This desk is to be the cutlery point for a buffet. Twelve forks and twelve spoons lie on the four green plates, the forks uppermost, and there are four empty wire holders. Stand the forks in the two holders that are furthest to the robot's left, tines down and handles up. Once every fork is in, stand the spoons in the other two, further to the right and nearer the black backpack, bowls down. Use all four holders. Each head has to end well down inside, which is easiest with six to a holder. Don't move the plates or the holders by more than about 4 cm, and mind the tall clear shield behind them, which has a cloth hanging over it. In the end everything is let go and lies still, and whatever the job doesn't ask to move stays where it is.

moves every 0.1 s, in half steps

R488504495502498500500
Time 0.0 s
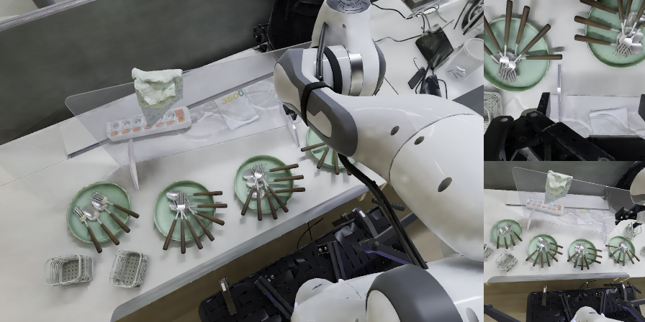C568 R543678352502600499405501470089e555575239

R475508490502494500500
R451514482504490502500
R433518479508486503500
R418522472510482505500
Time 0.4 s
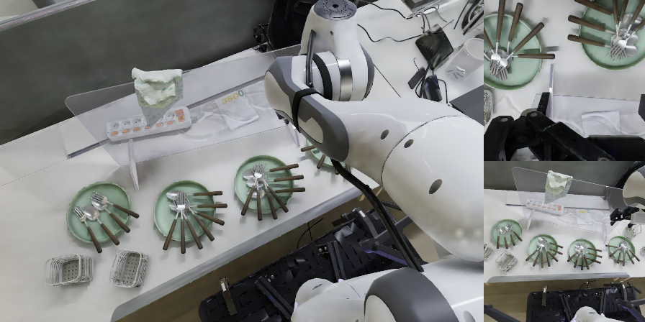C568 R539680350502600499406502466089e555575239

R410522465512482505500
R409520461512482507500
R409518459512482507500
R409516459511482509500
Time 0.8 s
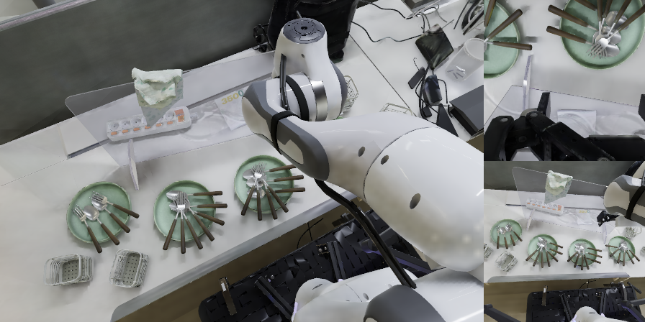C568 R524685346501600503411502455089e554575237

R409516459511482509500
R411518459511482509500
R411518461511482509500
R411518461509482509500
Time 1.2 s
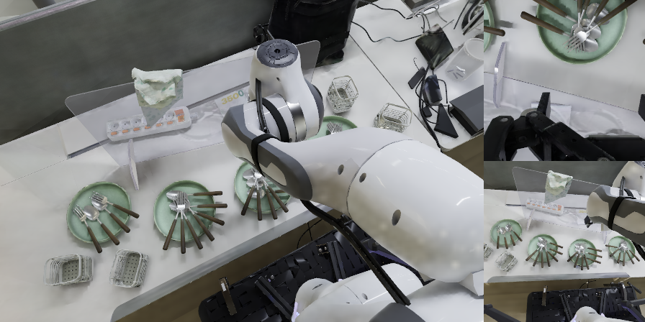C568 R510689341498600506416502446089e553575235

R411518461509484509500
R411518463509484509500
R410520465509484509500
R410522465507484509500
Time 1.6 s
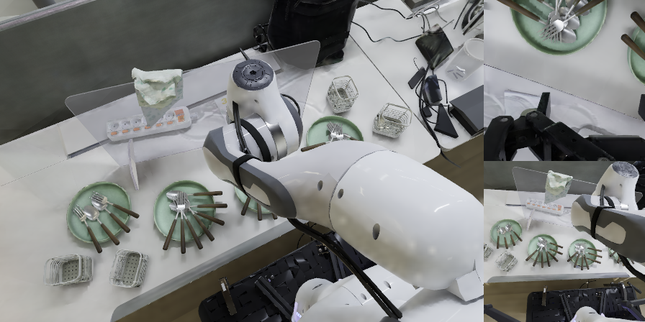C568 R498692336494599509421501439089e552575235

R410524467508484507500
R408528469508484507500
R406530471507484509500
R406530471505484508500
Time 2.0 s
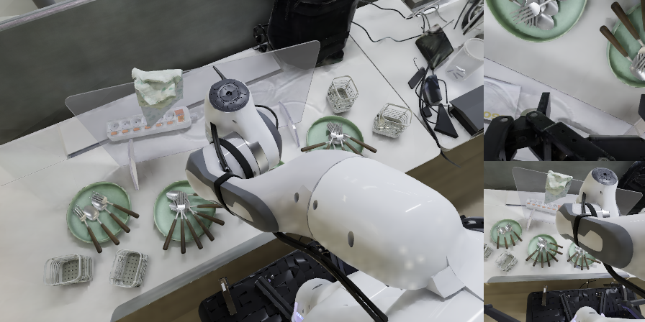C568 R483696330490599512428501431089e550575237

R406530471505486508500
R406530471505486508500
R406528473505486508500
R404528473504486506500
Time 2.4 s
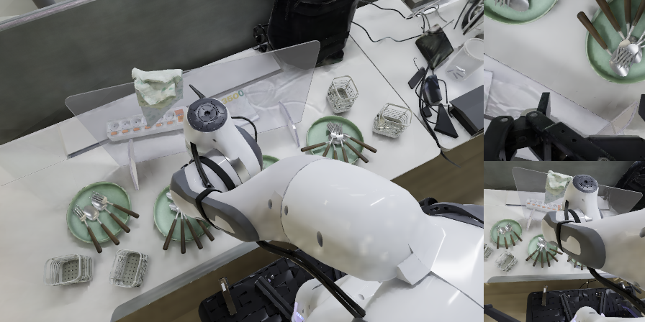C568 R471700324486598513435501424089e545576240

R402528475504486506500
R398526476503488508500
R395526478503488508500
R395526478503490508500
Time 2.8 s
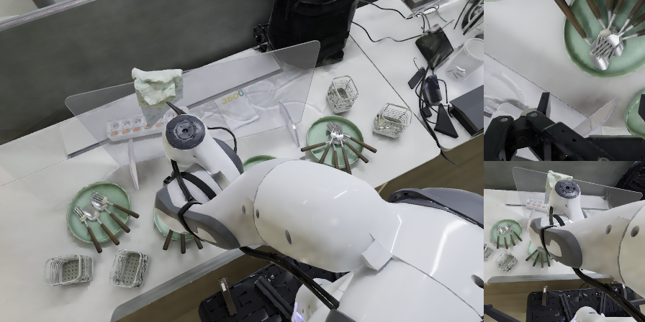C568 R458704319483598514441501419089e540577244

R395526478501490508500
R395526480502490506500
R395526480504490506500
R395528480504490506500
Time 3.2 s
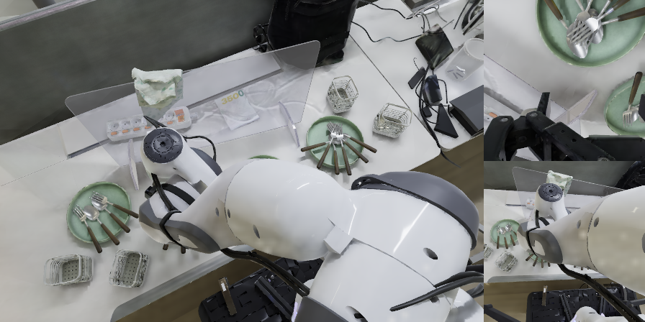C568 R444708314479597513447500415089e533579248

R395528480504490506500
R395528480504490506500
R393528480504492506500
R393528480504492506500
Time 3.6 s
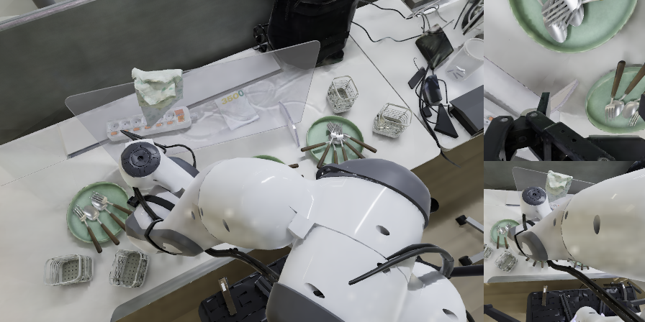C568 R431712309476596513452500412089e526582253

R395528478502492504500
R419520488502494504500
R426516492502496504500
R434514495
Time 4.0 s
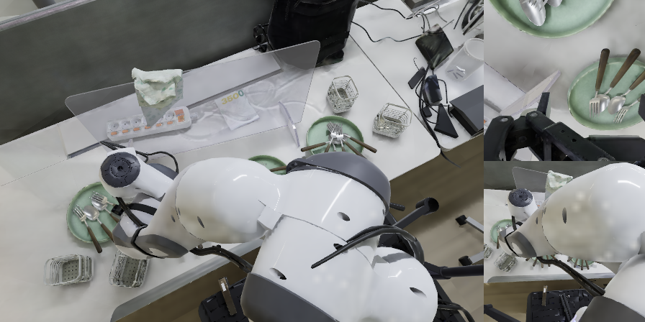C568 R420716305475596512455500411089e520586256

R438512495502498504500
R444510496502498504500
R450508498
R458508501504498504500
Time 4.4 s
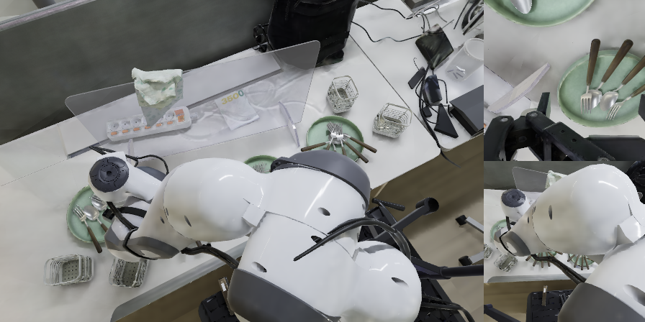C568 R414717303474596512457499410089e516588257

R462506503
R466504503
R470504504
R469502506
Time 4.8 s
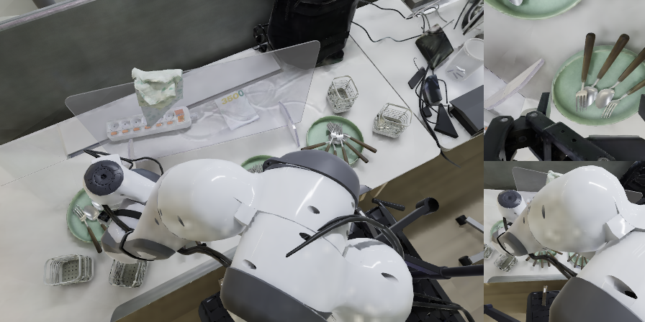C568 R411718302473596512458499409089e514590258

R472502504502500502500
R473502506
R479500506
R483500509
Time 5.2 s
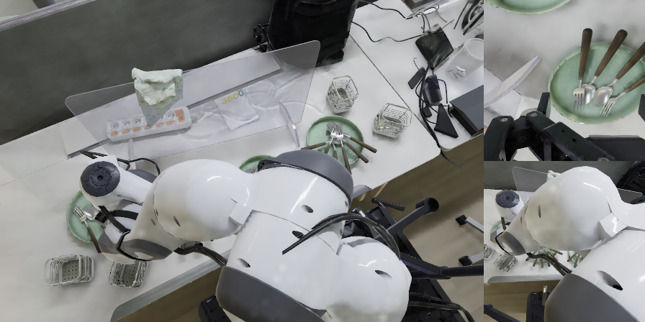C568 R409719302473596512458499409089e513591258

R487498507
R489498507
R489498507
R489496507
R489498507
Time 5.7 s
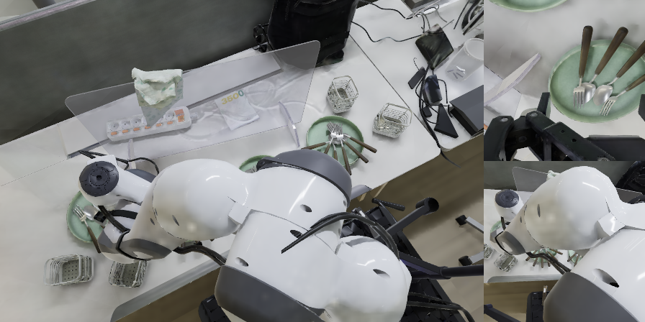C568 R408719302473595512458499409089e513591259

R494500506
R496500504
hold
hold
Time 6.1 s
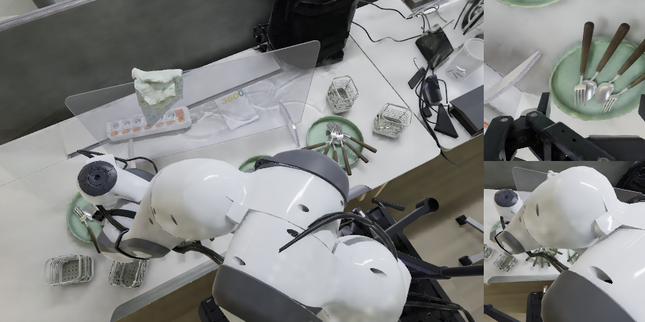C568 R407719303472595513458500409089e512591259

hold
hold
hold
R506518496500500500460
R509538493500500500460
